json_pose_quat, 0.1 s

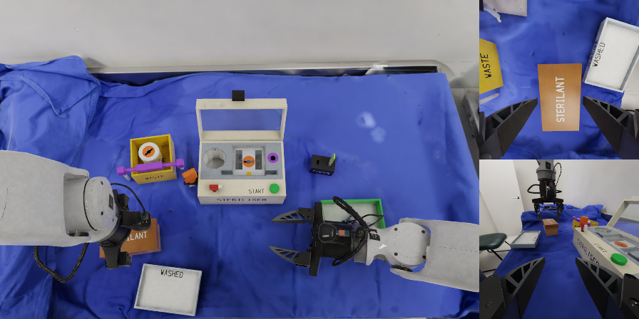R 244 -59 74, 16 95 -28, 99 -17 0, 52. L 245 261 70, 0 0 -100, -99 -13 0, 88. Camera 115 21 825, 37 0 -93, -1 -100 0
{"right": {"position": [0.244, -0.059, 0.074], "rotation": [0.388, -0.610, -0.516, -0.460], "gripper": 0.052}, "left": {"position": [0.245, 0.261, 0.070], "rotation": [0.001, -0.753, 0.658, -0.002], "gripper": 0.088}}

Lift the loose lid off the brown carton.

{"left": {"position": [0.245, 0.260, 0.060], "rotation": [0.000, -0.753, 0.658, 0.000]}}
